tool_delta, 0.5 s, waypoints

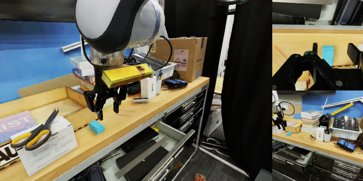R -99 228 373, -11 99 7, -71 -3 -70, 53. Camera 332, -1 37 93, 100 4 0

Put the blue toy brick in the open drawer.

R426506544502487495501
